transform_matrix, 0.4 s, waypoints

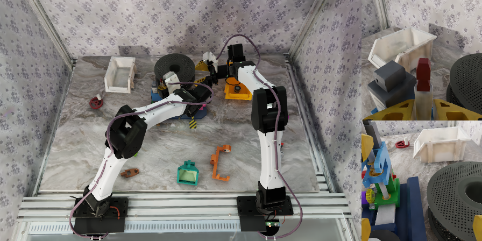R 513 -69 149, 9 95 -29, 99 -11 -5, 80. L 442 75 166, 75 62 -22, 64 -77 0, 11. Camera -161 -6 947, 49 1 -87, -1 -100 -1
right matrix: 0.083 0.992 0.090 0.513 0.280 -0.110 0.954 -0.069 0.956 -0.054 -0.287 0.149; gripper: 0.080
left matrix: 0.167 0.638 0.751 0.442 0.138 -0.770 0.623 0.075 0.976 -0.001 -0.217 0.166; gripper: 0.011

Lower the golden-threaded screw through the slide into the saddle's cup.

right matrix: 0.081 0.993 0.087 0.513 0.284 -0.107 0.953 -0.069 0.955 -0.052 -0.290 0.149
left matrix: 0.194 0.626 0.755 0.442 0.158 -0.780 0.606 0.073 0.968 0.001 -0.250 0.164; gripper: 0.026
